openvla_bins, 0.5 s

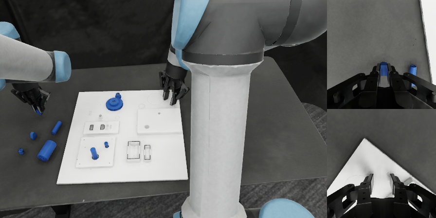R 23 -40 988, -17 77 62, 67 55 -50, 30. L -427 -6 913, 0 68 73, 98 16 -15, 11. Camera 726, 0 -68 -74

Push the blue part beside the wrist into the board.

128 128 128 128 128 128 91 193 130 124 112 103 125 0
